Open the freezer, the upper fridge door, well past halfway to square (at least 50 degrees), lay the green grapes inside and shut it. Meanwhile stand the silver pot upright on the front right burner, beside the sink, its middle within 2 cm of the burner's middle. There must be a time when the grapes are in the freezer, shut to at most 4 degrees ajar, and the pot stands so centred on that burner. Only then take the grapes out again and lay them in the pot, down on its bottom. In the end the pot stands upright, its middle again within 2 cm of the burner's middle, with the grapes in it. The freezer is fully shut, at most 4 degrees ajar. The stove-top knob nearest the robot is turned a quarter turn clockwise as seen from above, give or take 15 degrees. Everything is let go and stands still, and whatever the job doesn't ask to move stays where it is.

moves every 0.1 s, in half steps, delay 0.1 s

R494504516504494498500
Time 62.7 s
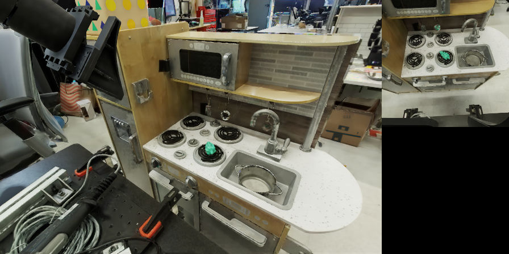C533 R457532331547569555575502434072

R486510530508490498500
R471522552514480498493
R455542564514472500493
R449558555510472504500
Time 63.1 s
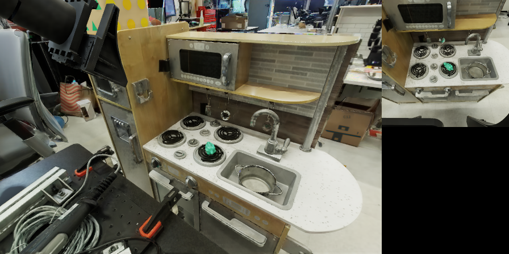C533 R457528340548557567580503440062

R445566555508472506496
R445566559510470506495
R447564557508470506500
R445572557506470506496
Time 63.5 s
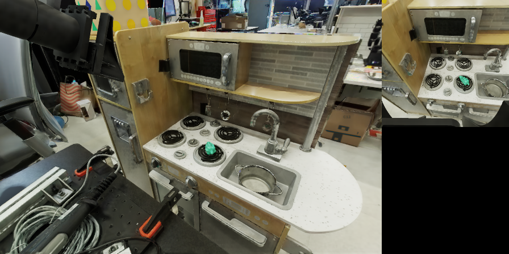C533 R451530353538544581589506454057

R445580563506468506494
R447586557502470508500
R445592557500470508496
R445588561502468506494
